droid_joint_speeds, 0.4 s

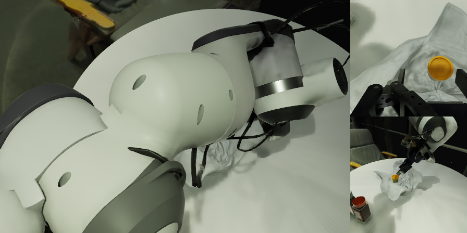R joints -4 50 -7 -78 40 101 40, 650 37 124, -23 61 -76, 93 37 2, 69. Camera 249 -186 873, 40 33 -85, 63 -78 0

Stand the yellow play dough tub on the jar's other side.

[-0.08, 0.23, 0.04, 0.35, 0.03, -0.15, 0.07, 0.19]
